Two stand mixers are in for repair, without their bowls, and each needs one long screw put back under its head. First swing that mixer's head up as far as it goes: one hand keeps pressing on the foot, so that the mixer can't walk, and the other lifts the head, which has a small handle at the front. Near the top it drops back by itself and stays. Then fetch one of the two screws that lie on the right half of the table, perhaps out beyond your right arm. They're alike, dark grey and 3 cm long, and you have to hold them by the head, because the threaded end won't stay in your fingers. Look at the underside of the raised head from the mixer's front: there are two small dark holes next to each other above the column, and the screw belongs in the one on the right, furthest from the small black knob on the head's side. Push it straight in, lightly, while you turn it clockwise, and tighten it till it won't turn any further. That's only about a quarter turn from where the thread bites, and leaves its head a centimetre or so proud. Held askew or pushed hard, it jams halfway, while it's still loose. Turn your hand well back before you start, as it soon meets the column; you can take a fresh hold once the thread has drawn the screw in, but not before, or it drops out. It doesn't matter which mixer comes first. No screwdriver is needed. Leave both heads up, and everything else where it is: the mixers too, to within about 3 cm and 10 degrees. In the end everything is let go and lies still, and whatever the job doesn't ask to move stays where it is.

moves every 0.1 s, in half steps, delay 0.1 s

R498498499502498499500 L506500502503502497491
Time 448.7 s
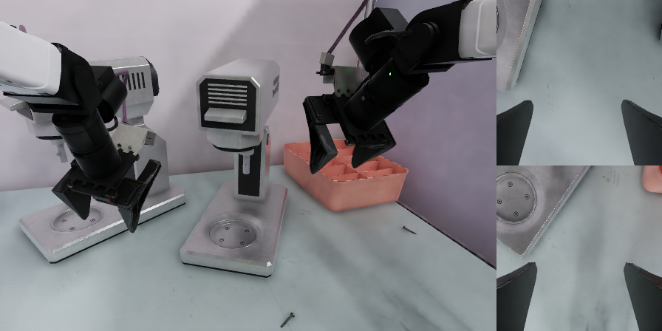C522 R537550380468573560590505542088 L442573368504590543596509474087

R496496499507494498500 L511502503506506495491
R492490498516486496492 L525504507514512488470
R490484499525480493492 L540502514522520482475
R481466501538470492486 L558492523533528472460
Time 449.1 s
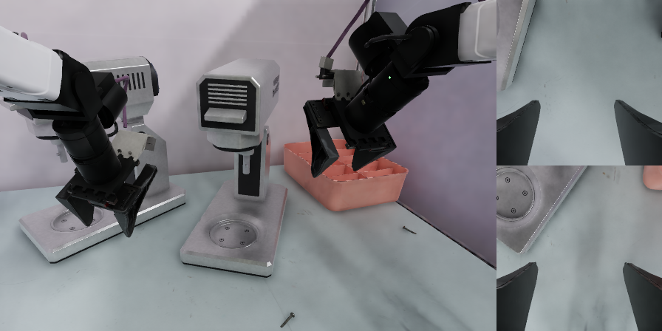C522 R538552379468574559590503544083 L442577366505591542596507473064

R474450505548464492492 L569472533545536468468
R471444506553460491486 L579456542555540464460
R471444508555460489491 L584450546560542461476
R469444507555460489486 L589448545560544461479
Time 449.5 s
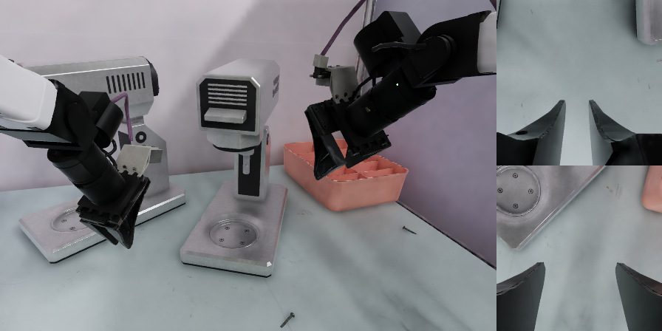C522 R535550377462566564581492557068 L449582365521585548593499462014

R467444507557460490492 L590448541560544461492
R465442504557460490486 L593444538560546461500
R465440504559460491491 L594438534562546460500
R464438502559460491488 L597432531564548461500
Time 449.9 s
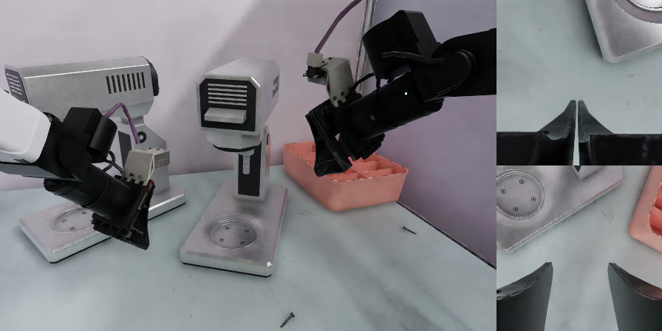C522 R533547376454556569569474568052 L458584367542571557585492448000

R461438499559460491494 L598432527566550461500
R457438496559458491494 L596434522562548466500
R456438493559458491500 L591442517557546469500
R457438491561458491500 L574456512545540476500
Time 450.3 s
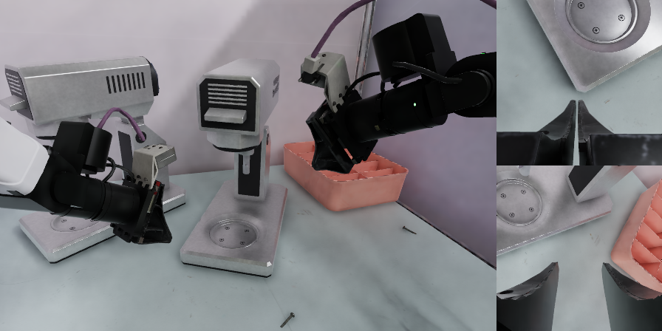C522 R529543374445544570554454571043 L468580369561550561574492433000

R458438487561460491500 L559466505537534480500
R456436485561460493500 L543468504529524488500
R455436482561460493500 L533470501524518490500
R456436481562460494500 L525474501516514494500
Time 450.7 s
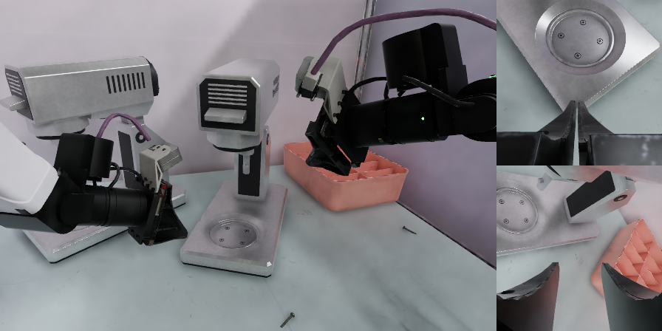C522 R525540372435533568537436567042 L474578370571538559565495425000

R455438476562460494500 L523480499514512496500
R456438474562460494500 L520484497511510497500
R454436472562460494500 L520486497511510497500
R455436470562462494500 L516488496509510497500
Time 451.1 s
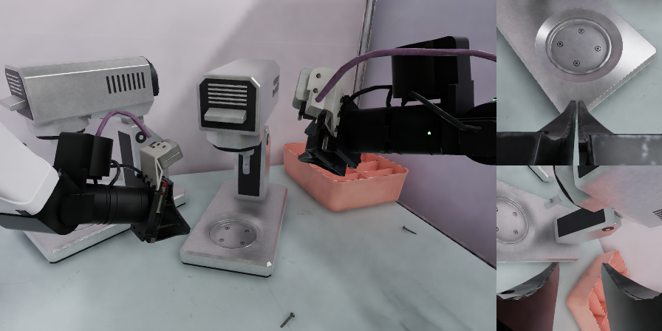C522 R520537369425523562521420556042 L475576370573534559564497423000

R456438466562462494500 L511494497505506497500
R455440463564462494500 L504498499
R456442464564462494500
R456444466562464496500
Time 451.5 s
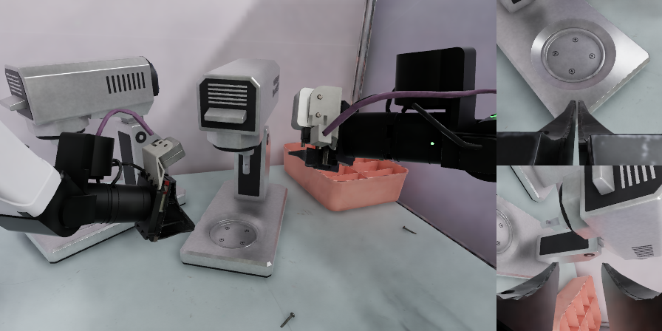C522 R515534366417515553508408538042 L477575370576531558561499421000

R459446469555468498500
R462454472549472498500
R471462477535478500500
R475468478531482501500
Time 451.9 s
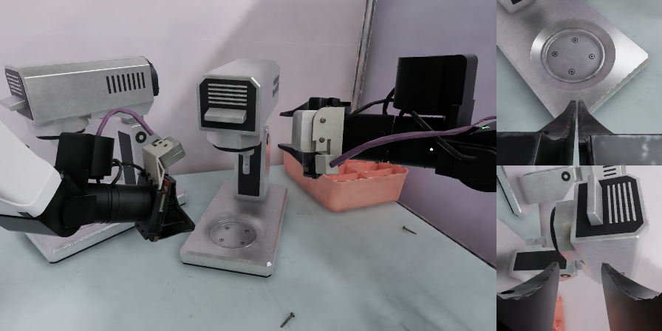C522 R510530363411509544500402519042 L477575370576531558561499421000

R477470480529482500500
R475472480531482501500
R478476483527484502500
R480476484525486501500
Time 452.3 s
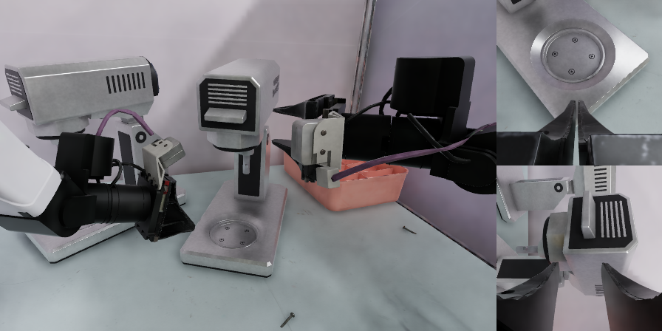C522 R508529362408506539497400508042 L477575370576531558561499421000

R482474484524486503500
R484474485520488504500
R488478486515490505500
R491480489511494503500
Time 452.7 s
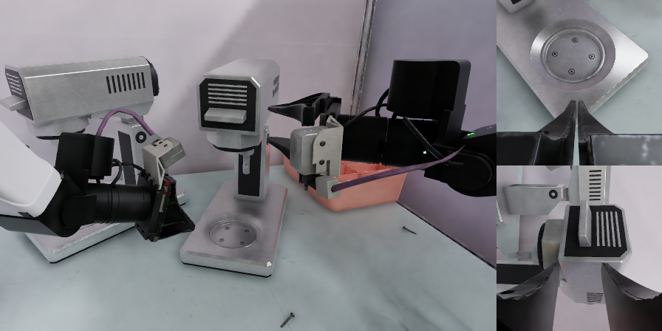C522 R506528361407505536495400501042 L477575370576531558561499421000

R493482489509494505500
R493484489507494504500
R495484490507496504500
R494486492505496504500
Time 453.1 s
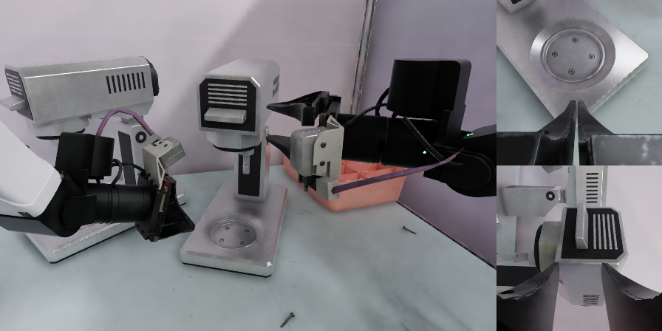C522 R506527360406503534496400499042 L477575370576531557561499421000

R495490494
R499494498
hold
hold
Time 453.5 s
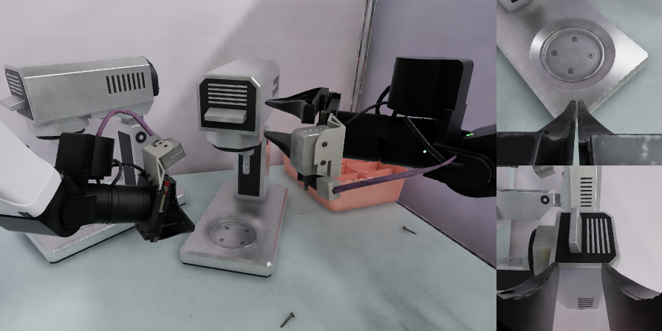C522 R505525359406501533497400497042 L477575370576532557561499421000

hold
hold
R498502501500500500494 L500502500
R494502505500500500494 L499506502
R487504509500500500495 L499514502
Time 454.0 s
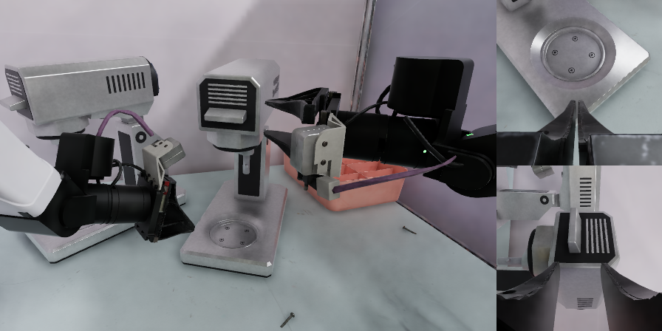C522 R505525359406501533498400496039 L477576370575532558561499421000

R482504511 L499522502
R475500515 L499524504
R471492521 L498524506
R467484526503502503500 L498522506506500500500
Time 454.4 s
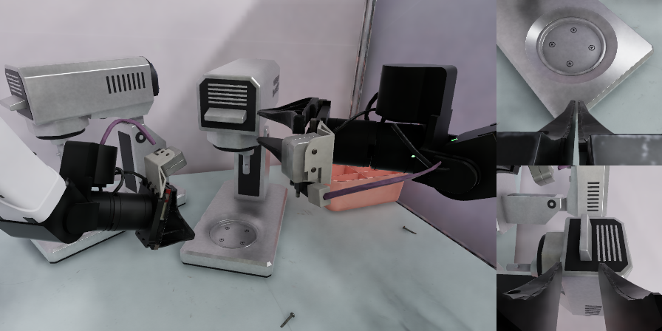C522 R502529360405504531495400499036 L477580369575534557561497421000

R466474530507504506500 L496520505508500500500
R466460531508506509500 L495518503506500500500
R466458531510506509500 L496516501504500499500
R466456531508506509500 L494518498502500501500
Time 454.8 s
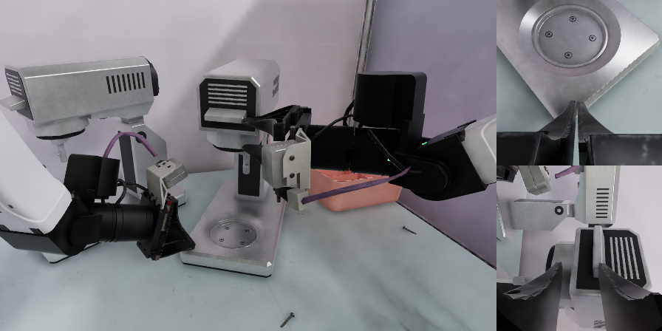C522 R496532362405506529494400500036 L477585369575535556561496421000

R500500500500500500500 L500500500500500500500
R500500500 L500500500
R514500496
R511496499
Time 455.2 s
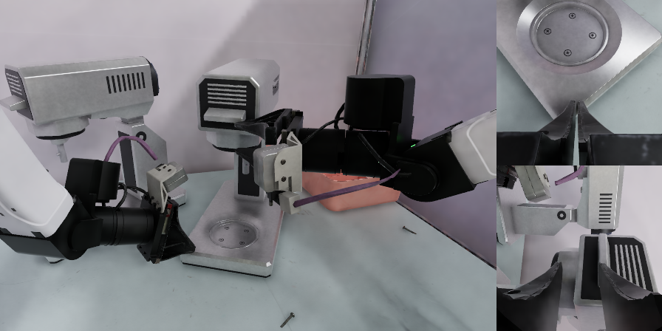C522 R495534362404507528493400501036 L477586369575535556561496421000

R507492504
R507490504
R507490504
R507492504
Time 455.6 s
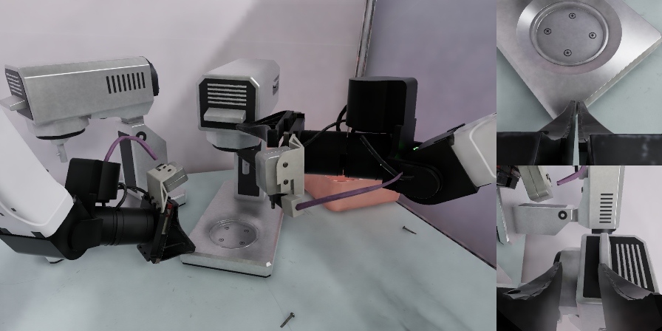C522 R495534362404507528493400501036 L477586369575535556561496421000

R508490500500502500514
R509490498500502500514
R511486493500502500511
R512490489
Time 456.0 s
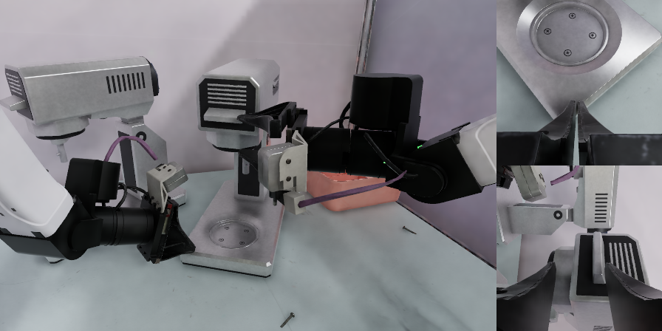C522 R496532361404505528495400499049 L477586369575535556561496421000

R514492494498504499500
R515490500498506499500
R514494508498508499500
R516494517498510499500
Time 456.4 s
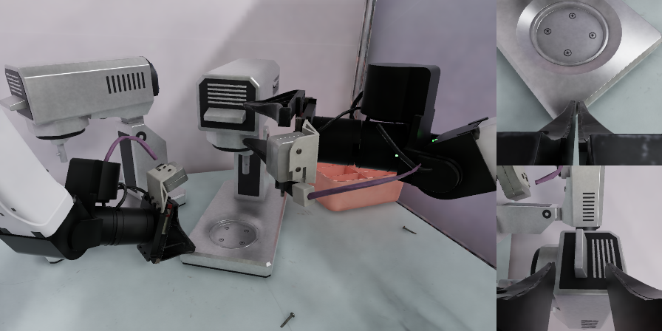C522 R497527359404501528498400496050 L477586369575535556561496421000

R513496519498510499500
R512496516498510499500
R510500516498508499500
R510500516498508499500
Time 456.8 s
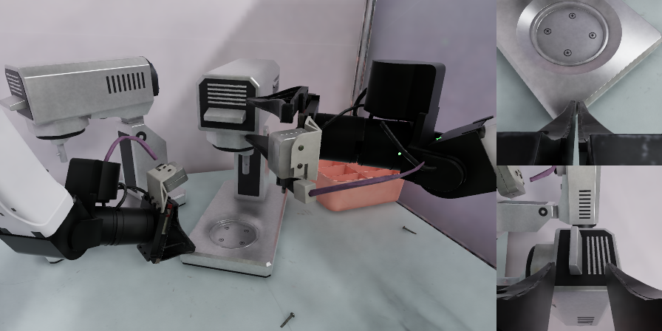C522 R498526359404500530499400495050 L477586369575535556561496421000

R508504515497508497500
R508504515497506497500
R508504515497506497500
R507504512497506497500
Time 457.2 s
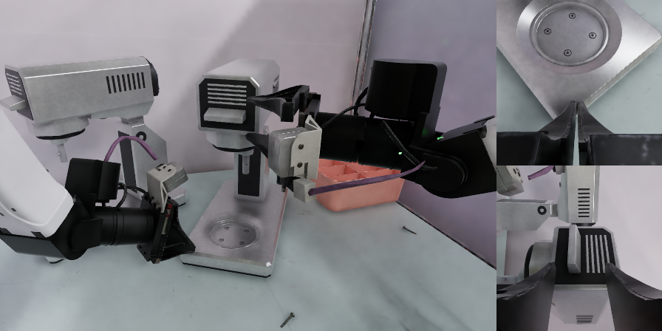C522 R498526360405500530499400495050 L477586369575535556561496421000

R505502510497506497500
R502500507
R501496504
R499492504
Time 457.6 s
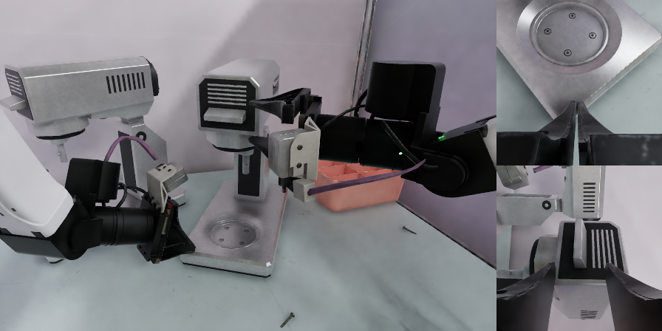C522 R499527361406502533497400497050 L477586369575535556561496421000

R498490501
R498488501
R498488499
R498492499
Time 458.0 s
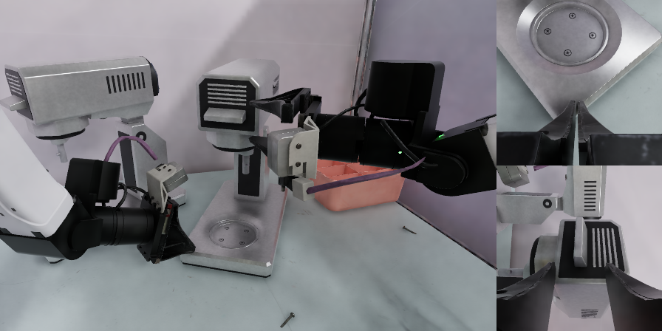C522 R500527361406502533496400497050 L477586369575535556561496421000

R498496499
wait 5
R496500501 L499502498
R495500503 L499506498498500501500
R488498507501498502500 L498512493496500501500
R484500510 L495520490493498502500
R477498514501496502500 L492528485489498503500
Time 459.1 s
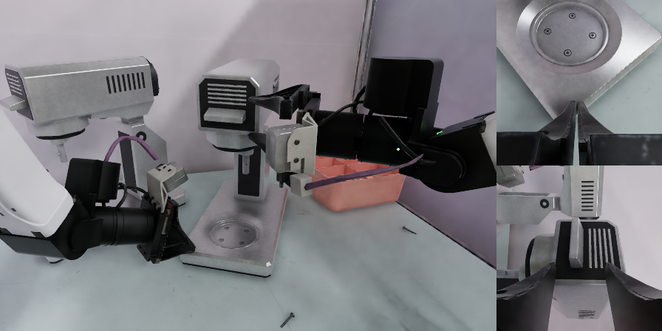C522 R499526362406502533497400497050 L477586369575535556561496421000

R473494515 L491534481486498504500
R468490516503496503500 L488542478484498506500
R468490516503496503500 L487550473482496505500
R477494508 L487550473482496505500
